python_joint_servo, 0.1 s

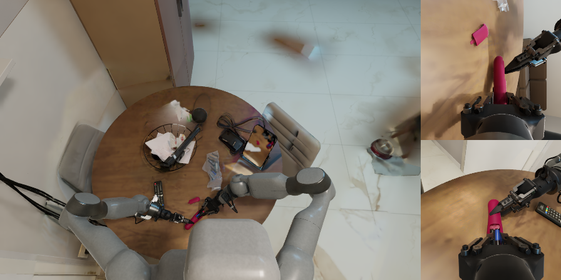R joints 22 59 -99 94 27 18 -28, 303 73 37, -30 65 -70, 69 66 32, 14. L joints -16 -39 113 -84 -112 21 51, 262 116 27, -20 -89 -41, -13 -40 91, 27. Camera 19 -13 1325, 50 2 -87, 0 -100 -2
right.servo_j([0.388, 1.024, -1.735, 1.647, 0.471, 0.311, -0.485])
right.gripper.move(0.014)
left.servo_j([-0.281, -0.678, 1.971, -1.472, -1.947, 0.361, 0.885])
left.gripper.move(0.027)

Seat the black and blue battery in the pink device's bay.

right.servo_j([0.390, 1.024, -1.735, 1.648, 0.469, 0.309, -0.484])
left.gripper.move(0.000)
